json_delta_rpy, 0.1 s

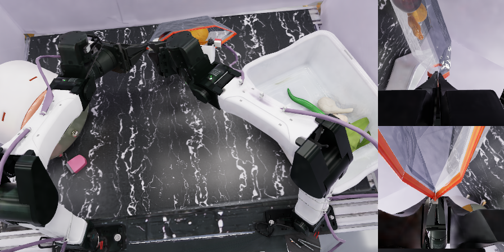R 465 70 237, 82 36 -45, -48 -3 -88, 25. L 482 109 227, 70 -62 -36, 48 4 87, 2. Camera 17 10 825, 35 -2 -94, -9 -100 -1

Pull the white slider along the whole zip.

{"right": {"position": {"x": 0.5, "y": 0.1, "z": 0.6}, "rotation": {"roll": 0.2, "pitch": -0.1, "yaw": 0.1}, "grip": 0.25}, "left": {"grip": 0.00}}
